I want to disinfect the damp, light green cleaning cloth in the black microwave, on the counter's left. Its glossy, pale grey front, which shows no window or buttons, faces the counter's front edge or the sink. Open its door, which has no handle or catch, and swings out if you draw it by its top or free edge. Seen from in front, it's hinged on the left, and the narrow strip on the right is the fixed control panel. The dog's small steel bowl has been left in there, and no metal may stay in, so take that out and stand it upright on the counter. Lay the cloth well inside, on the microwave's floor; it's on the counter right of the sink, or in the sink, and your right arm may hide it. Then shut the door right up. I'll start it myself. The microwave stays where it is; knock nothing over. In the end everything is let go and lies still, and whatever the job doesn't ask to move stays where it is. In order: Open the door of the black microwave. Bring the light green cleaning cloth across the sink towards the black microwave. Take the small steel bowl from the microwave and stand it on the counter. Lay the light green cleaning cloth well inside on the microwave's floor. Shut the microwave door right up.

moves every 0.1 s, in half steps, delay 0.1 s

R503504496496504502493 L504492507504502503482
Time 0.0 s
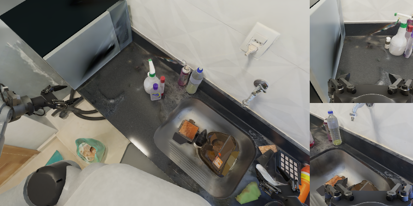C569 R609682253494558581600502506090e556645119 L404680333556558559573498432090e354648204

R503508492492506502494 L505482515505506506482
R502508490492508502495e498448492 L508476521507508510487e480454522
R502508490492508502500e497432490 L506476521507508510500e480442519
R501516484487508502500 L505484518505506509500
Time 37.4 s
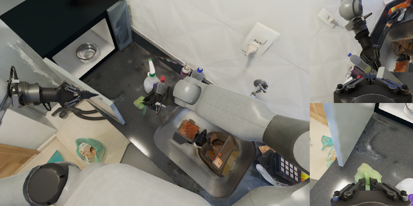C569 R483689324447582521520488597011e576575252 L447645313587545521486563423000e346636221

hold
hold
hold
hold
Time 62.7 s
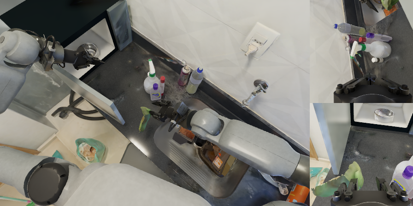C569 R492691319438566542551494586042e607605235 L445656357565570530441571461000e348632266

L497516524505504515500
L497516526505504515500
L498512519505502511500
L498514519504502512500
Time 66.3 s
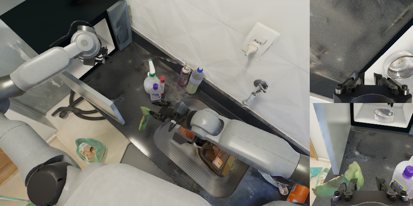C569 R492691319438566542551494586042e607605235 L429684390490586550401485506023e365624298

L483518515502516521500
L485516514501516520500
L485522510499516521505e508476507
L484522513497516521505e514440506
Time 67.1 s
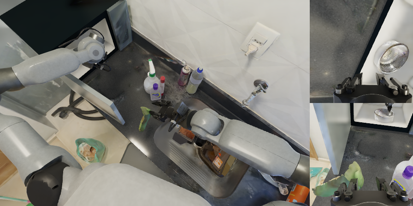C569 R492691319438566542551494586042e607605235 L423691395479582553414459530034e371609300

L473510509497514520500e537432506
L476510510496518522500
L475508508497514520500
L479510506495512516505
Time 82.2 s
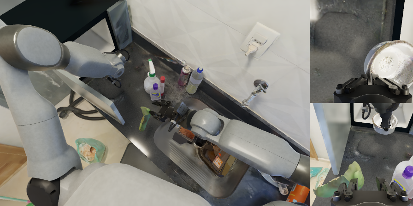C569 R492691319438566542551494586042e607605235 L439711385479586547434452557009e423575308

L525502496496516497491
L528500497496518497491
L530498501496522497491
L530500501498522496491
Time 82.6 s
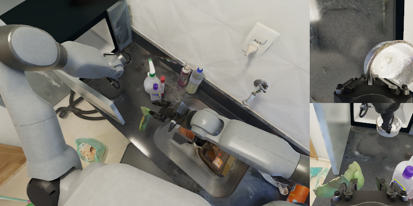C569 R492691319438566542551494586042e607605235 L445711385487587547442455568009e421574308

L519500502499514498491
L520502499496516497491
L525502501496522497491
L525500505496524497491
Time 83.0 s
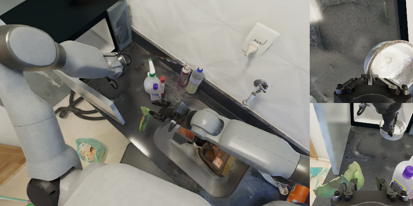C569 R492691319438566542551494586042e607605235 L450712384495588546451457576009e421574308

L514500506497514499491
L515498508499514498491
L523502506497520499491
L525504505496524497491
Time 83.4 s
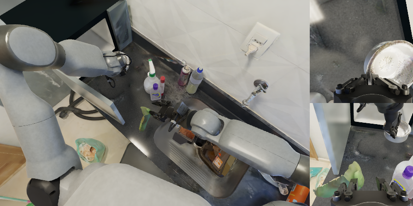C569 R492691319438566542551494586042e607605235 L455712385502590544462459583009e421574308

L527504509497526499491
L525504510496526500491
L522504509496522500491
L522504513496524500491
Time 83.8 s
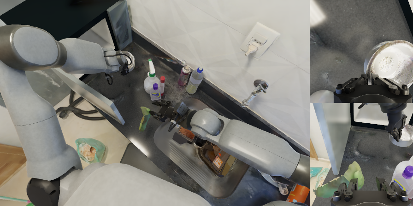C569 R492691319438566542551494586042e607605235 L461713386510591541477462590009e422575309

L526508511496526500491
L521506514497524499491
L520506512496524502491
L521508514496526502491
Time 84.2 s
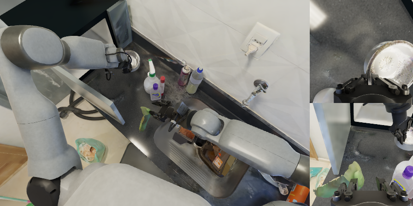C569 R492691319438566542551494586042e607605235 L466714387517592535494466594009e423578311

L522506516496524502491e505518513
L519506515496522500491
L526506516495526498491
L520508517497524499491
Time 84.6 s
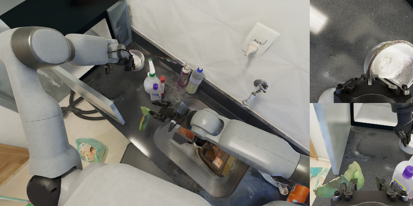C569 R492691319438566542551494586042e607605235 L471716389522593527512469594009e425581313

L518508518498520501491
L520508512498520501491
L521506514498518501491
L517508512498516501491
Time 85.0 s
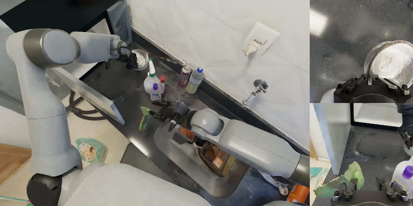C569 R492691319438566542551494586042e607605235 L474718391525594522525471592009e427585316

L513504509498512501491
L510506506500508500491
L511506508500508500491
L512510505500508500491
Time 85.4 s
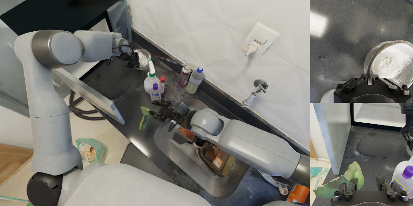C569 R492691319438566542551494586042e607605235 L476719392527594520532472591009e429588318

L513508507500506500491e496516509
L510508506500506500491e495516507
L507506505
L505506504500504500491
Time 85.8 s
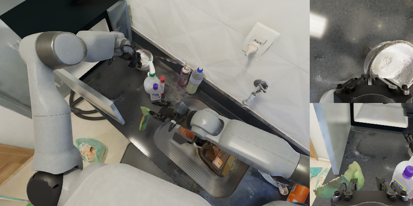C569 R492691319438566542551494586042e607605235 L478720394527594519535472589009e429590319

L506506504500506500491
L506506504500506500491
L508506503500506500491
L509506504
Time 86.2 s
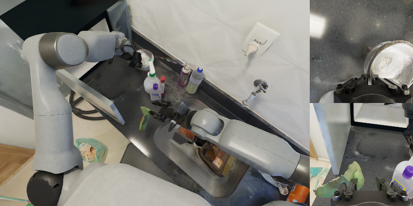C569 R492691319438566542551494586042e607605235 L480721394528594518538472588009e430592320

L509506504498506501491
L508506503498506501491
L507506505500506500491e494514505
L508506503e492514506
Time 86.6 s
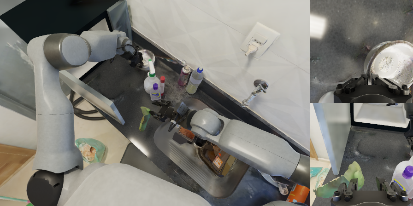C569 R492691319438566542551494586042e607605235 L481723395528595517542472587009e431594321

L504504503
hold
hold
hold
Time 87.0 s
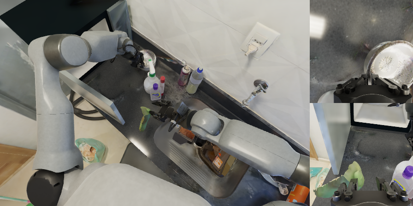C569 R492691319438566542551494586042e607605235 L482723395529594516542472586009e430595321

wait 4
L500504500
L500510500
L500512500
L501510502
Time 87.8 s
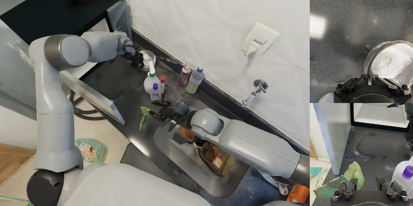C569 R492691319438566542551494586042e607605235 L482724395529594516542473587009e430596321

L503508501
L503506501
L503508501
L503508501
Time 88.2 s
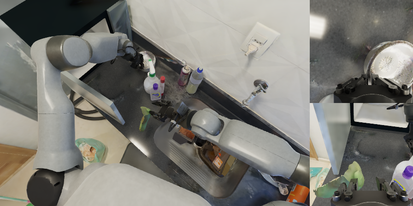C569 R492691319438566542551494586042e607605235 L481726395528594516542473587009e431597322

L504510500
L504508500
L504508498
L504508500e493510504
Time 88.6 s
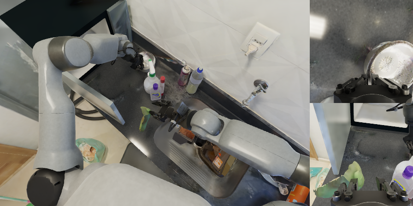C569 R492691319438566542551494586042e607605235 L481728395528594516541473587009e431598322

L504506500e492508502
L502502499500502500531
L499502498500502500531
L501502497500500500526
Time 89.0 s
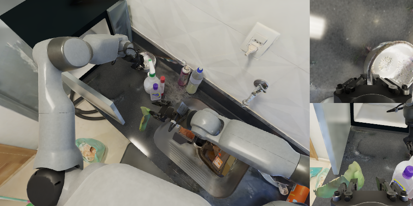C569 R492691319438566542551494586042e607605235 L482728395529594517542472586030e430599323

L501502497500500500509
hold
hold
hold
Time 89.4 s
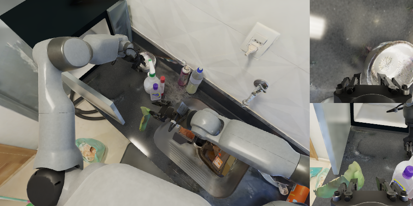C569 R492691319438566542551494586042e607605235 L482729395529594517542472586038e430599322

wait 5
L496488497
L494478496
L492468497
L487470496500498500500
L487470496
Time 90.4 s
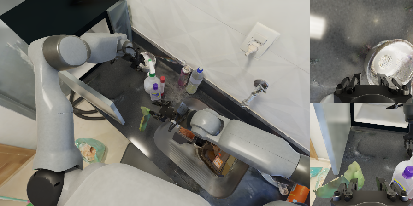C569 R492691319438566542551494586042e607605235 L481724394529594517542472586038e428595321

L487472496
L487470497500498500500
L487472496
L487474493499490498500
